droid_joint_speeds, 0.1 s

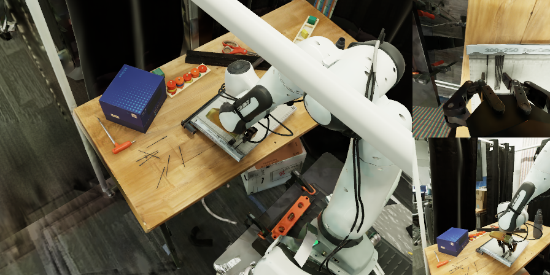R joints 8 11 -12 -144 1 149 82, 440 -37 57, -10 0 -100, 99 4 -10, 40. Camera -41 552 1234, 40 -36 -84, -67 -74 -1

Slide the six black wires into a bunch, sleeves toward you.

[-0.02, -0.10, 0.00, -0.19, 0.06, 0.23, -0.03, 0.51]
